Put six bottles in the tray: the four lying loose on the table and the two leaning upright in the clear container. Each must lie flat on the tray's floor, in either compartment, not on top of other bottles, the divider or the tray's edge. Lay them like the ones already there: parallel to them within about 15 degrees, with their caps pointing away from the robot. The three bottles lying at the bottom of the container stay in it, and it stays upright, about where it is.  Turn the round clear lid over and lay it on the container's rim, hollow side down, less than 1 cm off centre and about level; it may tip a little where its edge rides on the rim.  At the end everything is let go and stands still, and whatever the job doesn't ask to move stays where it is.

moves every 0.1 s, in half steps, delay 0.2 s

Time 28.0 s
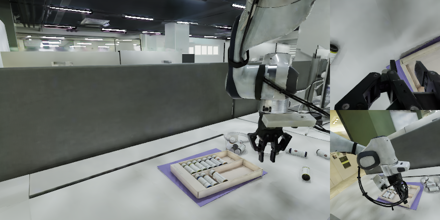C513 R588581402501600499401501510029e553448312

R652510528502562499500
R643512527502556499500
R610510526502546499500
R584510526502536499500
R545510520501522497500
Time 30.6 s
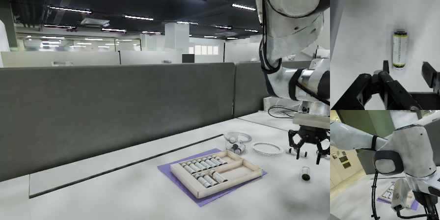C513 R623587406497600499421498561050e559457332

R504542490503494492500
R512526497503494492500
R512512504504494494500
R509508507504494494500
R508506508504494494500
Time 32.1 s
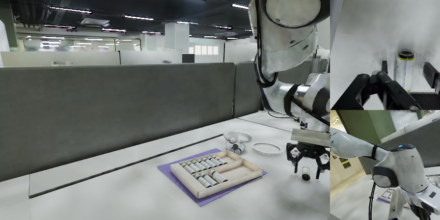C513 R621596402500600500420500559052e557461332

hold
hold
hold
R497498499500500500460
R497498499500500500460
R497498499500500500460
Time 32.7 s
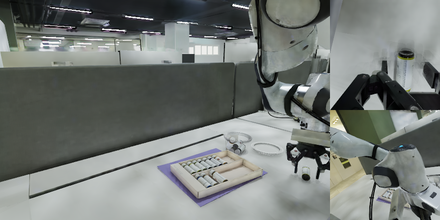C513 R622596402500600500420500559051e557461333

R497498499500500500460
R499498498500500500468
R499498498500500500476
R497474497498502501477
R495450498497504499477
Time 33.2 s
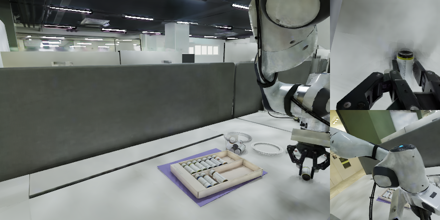C513 R622596402500600500420500559023e557461332

R461438495497534497490
R452442489495538498490
R419446482493560499490
R434460476491550499490
R422468474490566498490
R440476475491558499490
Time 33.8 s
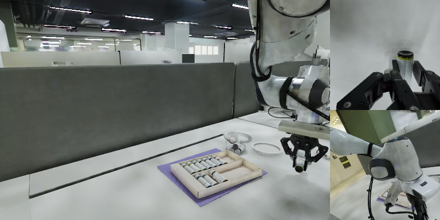C513 R615589404502600500432501573023e555458327

R425478475490574498490
R440480480490562498490
R423476482491574495490
R437478485491560495490
R423478486491574493490
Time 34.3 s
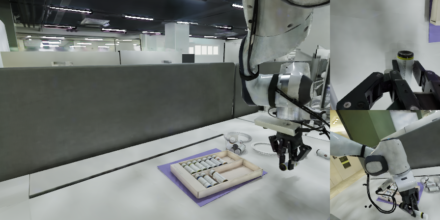C513 R602587402503600497465504594023e551457318

R443480487491560493490
R427480487491576489490
R448482489491560489490
R430482488492576486490
R449484491492560486490
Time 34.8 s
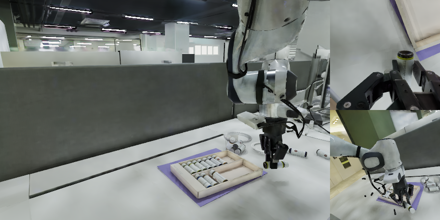C513 R588585401502600493505507600023e549457311

R433484489492574482490
R450486490493560483490
R433484491492576482490
R453484491493560483490
R433482491492576480490
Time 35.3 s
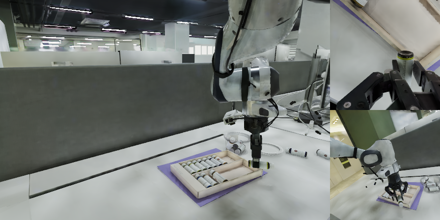C513 R574584400503599489545508589023e546459306

R414480490492592475490
R414494492492590475490
R422510495494578474490
R455532501494550481490
R482550508496530484490
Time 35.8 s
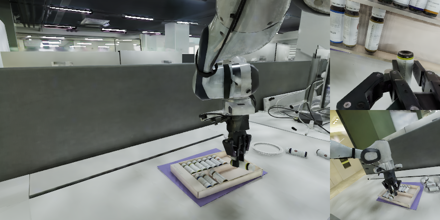C513 R558583399504599484582506557023e545463304

R500542506495516489490
R505528507495512493490
R502512506497510497490
R497502503496508500490
R494498500496508500490
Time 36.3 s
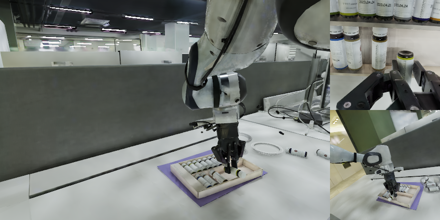C513 R554589400509598483590500545023e543469304

R493496499496508500490
R495498498496506500490
hold
hold
R504498500
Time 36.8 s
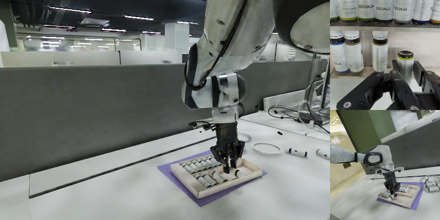C513 R553589400508598481591501542023e543470305

R504498500
R504498500
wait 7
R498500510
R494500522
R491502525503500501490
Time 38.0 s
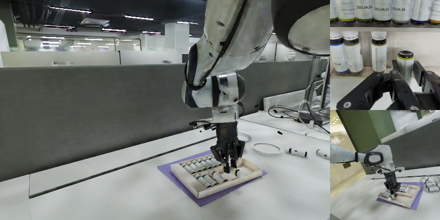C513 R554589400508598480591501541023e543471306

R492504527
R495506519508500503490
R495508515514502507490
R496510510517502510490
R497514508522500511490
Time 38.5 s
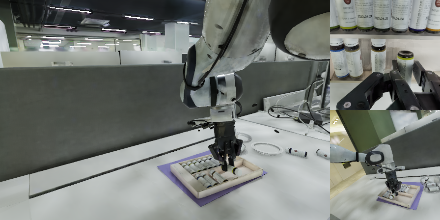C513 R553589403508598482591500542023e543472307

R498518501524498512490
R501520497524498512490
R501524493522498511490
R506524493518498508490
R507526491514498507490
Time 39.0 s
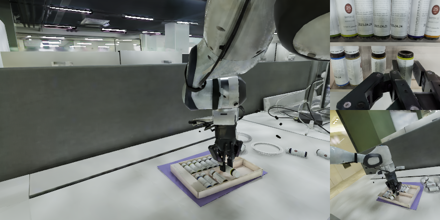C513 R552591405504600491591500541023e542472304

R506530489511498506490
R506528489509498505490
R505524487506498504490
R505522487506498504490
R505520487506498504490
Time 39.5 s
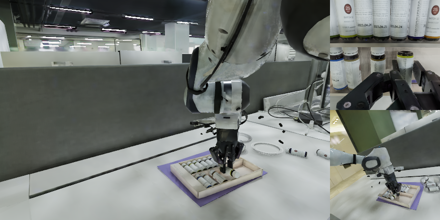C513 R552592405502600497591500541023e541472301

R505520487506498504490
R505520487
R505514487
R506508489
R506508489
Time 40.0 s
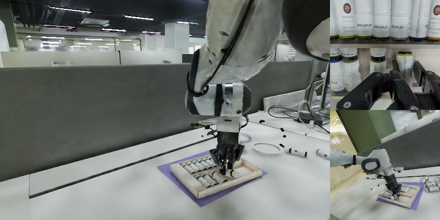C513 R552594405500600499591500541023e541472300

R506508489
R506508489
R504500494
R500492500
R501480497486500497490
R502470495475500491490
R503462492464502487490
R502456499460504486490
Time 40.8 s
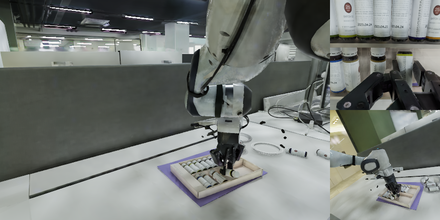C513 R552594404501600499591499542023e541472300

R506458498470506491490
R510464494482506494490
R508474494490506496490
R501482493494506496490
R498484496495506498490
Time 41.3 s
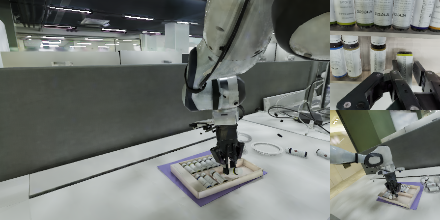C513 R554591401508598483590500544023e542472305

R499486498495506498490
R497484499497506497490
R498482501497506497490
R499482503497506497490
R499482503497504497490
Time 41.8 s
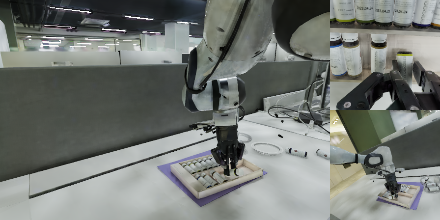C513 R554592400508598482590501543023e542472305

R499482503497504497490
R499482503
R495482504
R495486504
R495490504
R499496503
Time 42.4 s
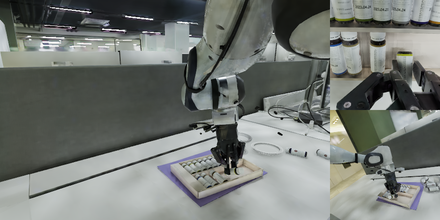C513 R554590400509598481591499542023e542471306

hold
R503504501
R501504502
R500504500
R500504500
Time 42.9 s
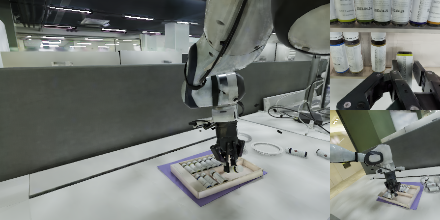C513 R554589400509598481591500541023e543470306

R500504500
R500504500
R500504500
R500504500
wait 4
R498502512
R494502522
R493502525503500501490
R493504525504502500490
R496508517510502502490
R498510512515502505490
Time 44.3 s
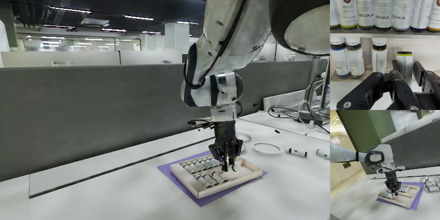C513 R552589403508598481591501542023e543470308

R497514508520502507490
R500516504523500508490
R502516499523500508490
R504514494525500509490
R504514494523500508490
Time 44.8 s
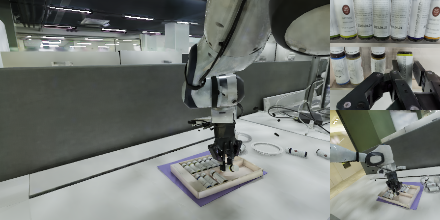C513 R552591405505599486591501541023e543471307

R508514492520500507490
R509514490517498504490
R509512490514498503490
R510512492512500502490
R510510492509500501490
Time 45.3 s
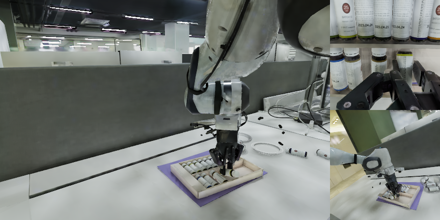C513 R551594404501600495591501541023e542471303

R510510492507500501490
R510510492507500501490
R510510492507500501490
R508510492507500501490
R508510492507500501490
R508510492507500501490
R505500496504500500490
R500492500501500497490
R501482497491500495490
R502472495483500490490
R504464494476502488490
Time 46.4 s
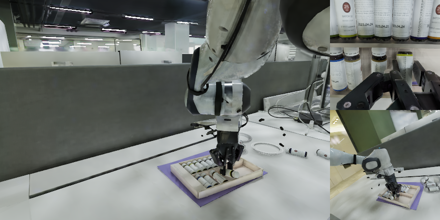C513 R551594404501600496591501541023e542471303

R504460498471504488490
R508468492479504491490
R512476482490504496490
R509490481497504497490
R504498479
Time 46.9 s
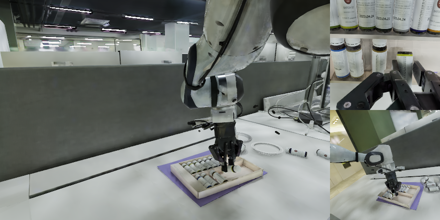C513 R553589403508598482590501543023e543470307

R501500480
R501502482
R502500484
R503498486
R503498486
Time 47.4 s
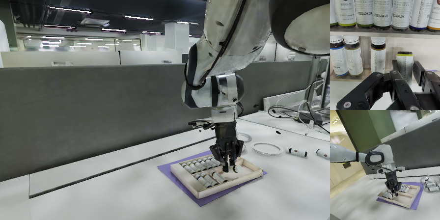C513 R553590402508598481590501543023e543470308

R503498486
R502498488
R499496492
R499494498
R500494504
R500494506
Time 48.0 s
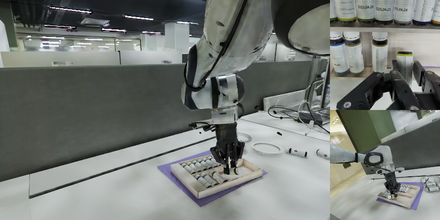C513 R553590399509598480591500542023e543470306

R500496506
R500500504
hold
R496502502
R496502502
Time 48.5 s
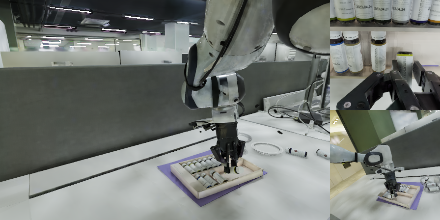C513 R554589400509598481591500541023e543470306

R496502502
R496502502
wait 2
R495502515
R490502528
R490502532
R490504534503500501490
R496508528508502503490
R499512520512502504490
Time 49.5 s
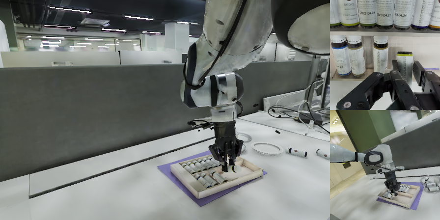C513 R552589402508598482591501541023e543470306

R501516513516500507490
R504518505518498506490
R507520497518496506490
R508520492518496506490
R507522491515496505490
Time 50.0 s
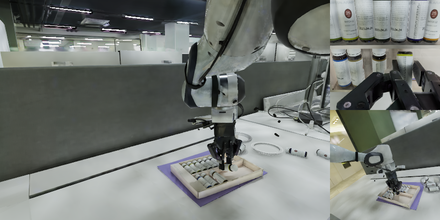C513 R551590406503599490592501539023e543470306

R507522491512496504490
R508522488508494503490
R511520485507494501490
R511514489504494500490
R510510492
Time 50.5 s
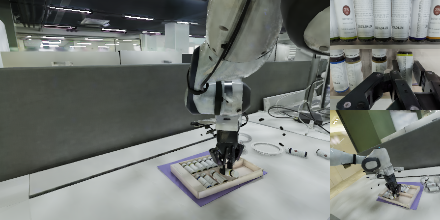C513 R551593404500600498592501539023e542471301

R510510492
R510512492
R510512492
R510510492
R510510492
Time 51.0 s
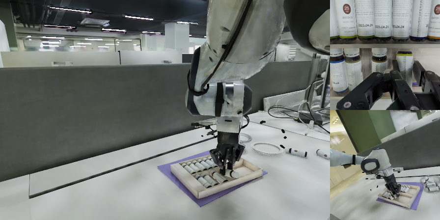C513 R551594404499600499592501540023e542471300

R510510492
R510510492
R510510492
R505502496
R500492500500500500490
R501482497489500494490
R502470495478500489490
R503464492465500484490
R499458498461504484490
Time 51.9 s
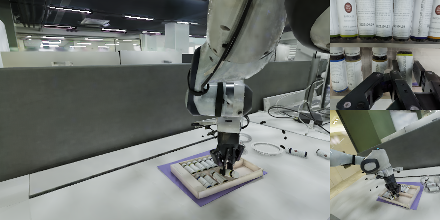C513 R551593404500600499591500542023e542471301

R503462497469506489490
R508470492482506492490
R510482492489506494490
R502490490493504494490
R501492493493504494490
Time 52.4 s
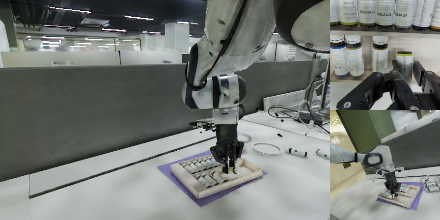C513 R553590401506598484590501543023e543470305

R500494496493504494490
R500492496493504494490
R501490497495504493490
R502490499495504493490
R502490499495504493490
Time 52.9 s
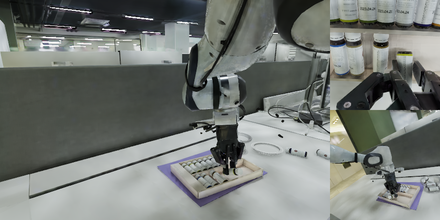C513 R553591400506598483590502543023e543470305

R502490499495504493490
R499490503496504495490
R498490505
R499492507
R500496506
R502500506
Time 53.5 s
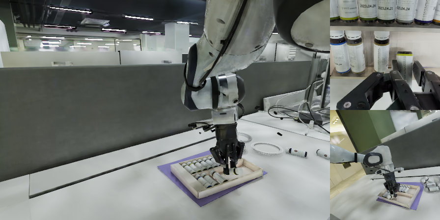C513 R553590399509598481591500542023e543470306

R503502503
R503502501
hold
hold
hold
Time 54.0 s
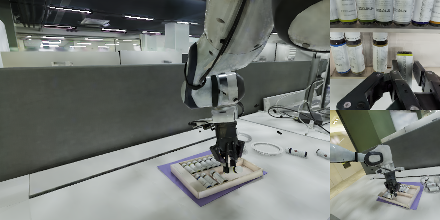C513 R553589400508598480591501541023e543470306

R500480500
R502456499
R501442497496472506490
R499434492490446513490
R494450485482418520490
R492466482477400527490
R492482482474390530490
R493492483472386531490
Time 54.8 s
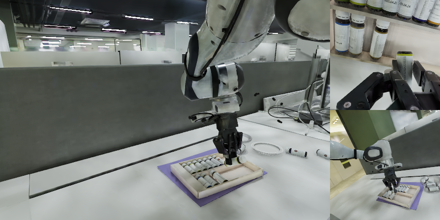C513 R555581401512597478577505564023e544467306

R493498483471386534490
R491498484470386536490
R489498483467386540490
R487496484467386542490
R487494484466386544490
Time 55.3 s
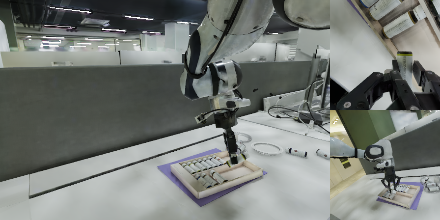C513 R556581399516594471515527595023e546464310

R486494482464386545490
R486494482465388547490
R486494482463388548490
R486494482462390550490
R486492482462390550490
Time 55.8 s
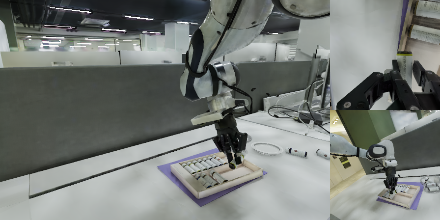C513 R557581398519591464443540572023e549461317

R489492483461392553490
R489492483462392555490
R488494481462396555490
R488494481461398553490
R487510484466416544490
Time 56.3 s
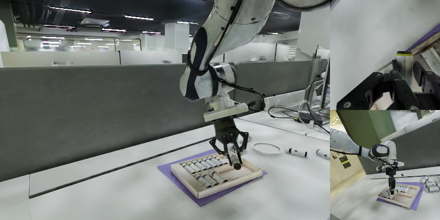C513 R557581396521588457404527508023e553458324

R485526489474434537490
R483542496482458525490
R484552502489476515490
R487544505495486509490
R491534504498490505490
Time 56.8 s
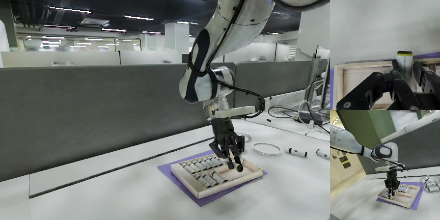C513 R556584395522585452407503464023e556458330

R492524501500494504490
R491516499500494504490
R489512500500496504490
R490512498500496504490
R493512499
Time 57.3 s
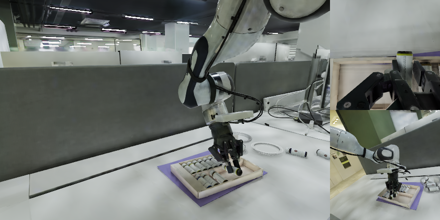C513 R556587396523584451408502460023e556461332

R496510500
R497508503
R497506503
R499502503
hold
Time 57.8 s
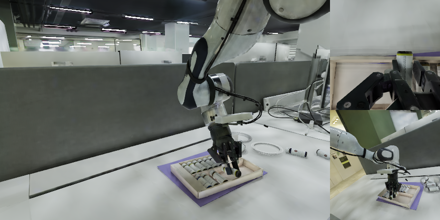C513 R555588396523584451409500459023e556462332

hold
hold
hold
hold
hold
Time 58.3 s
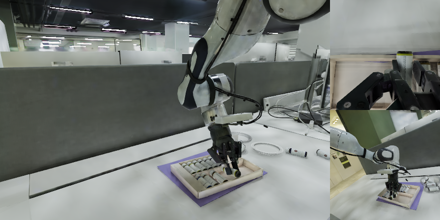C513 R555589396522584451409500459023e556462332

hold
R498500510
R497500519
R494500522
R494502522503500501490
R495506515508500503490
R495510509510500504490
R497512503516500507490
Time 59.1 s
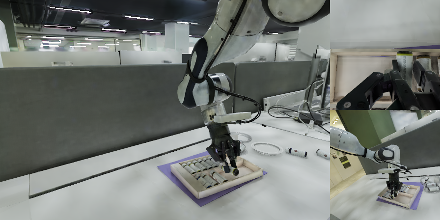C513 R554589399521586453409500459023e557462333

R496512502520500507490
R497512499523500508490
R497510497523500508490
R498512494520500507490
R499512492516500507490
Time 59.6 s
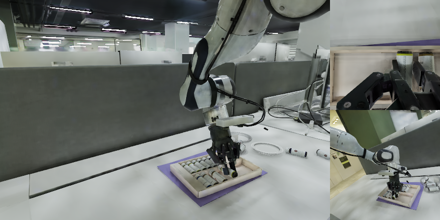C513 R554592400518590459409499459023e556461331

R501512491512500504490
R502510488510500502490
R502504488505500502490
R502500488
R500498489
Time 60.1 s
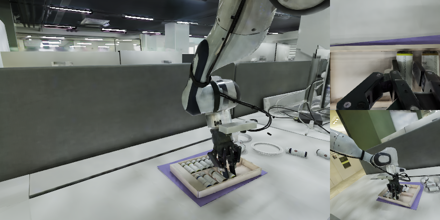C513 R554595400515593467409500459023e555460328

R500498489
R500498489
R500498489
R500498489
R500498489
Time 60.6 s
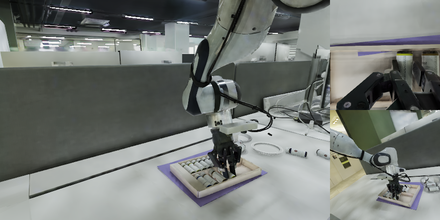C513 R554595400514594468409500459023e555459328

R500498489
R500498489
R501498491
R501498493
R502498495
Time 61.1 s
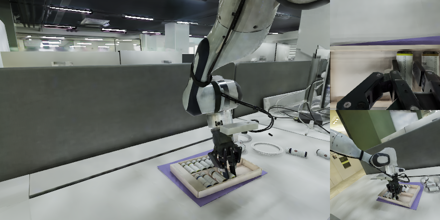C513 R554595400514594469409500459023e554459327

hold
hold
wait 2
R502498499498500501514
R502498499498500501507
R502498499498500501507
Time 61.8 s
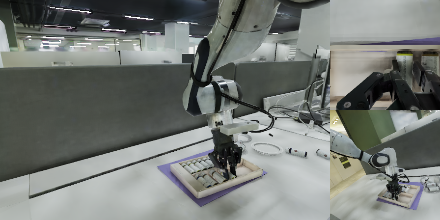C513 R554595399514594468409500459023e554459327

R500498504
R488494514
R481492517
R478488514
R476488510
